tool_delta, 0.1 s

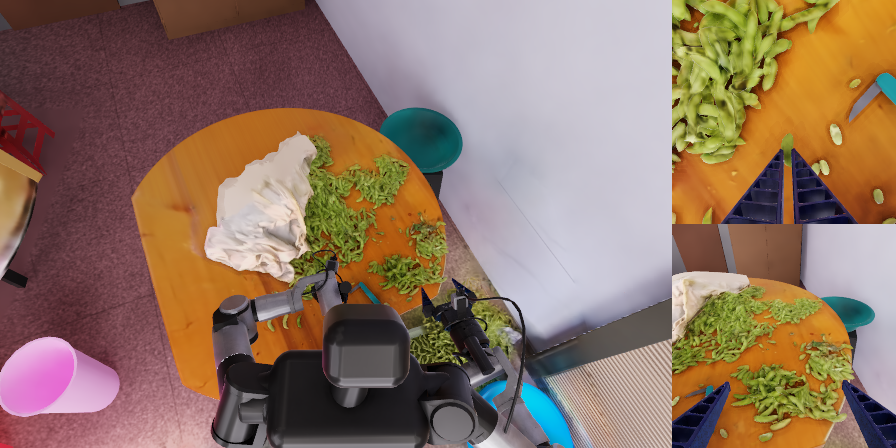R 350 1184 432, -28 25 93, 96 -1 29, 103. L 10 1364 462, 4 94 34, 99 0 -13, 9. Camera 1408, 2 88 48, 100 -2 0

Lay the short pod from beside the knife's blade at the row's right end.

L476491492501499498498
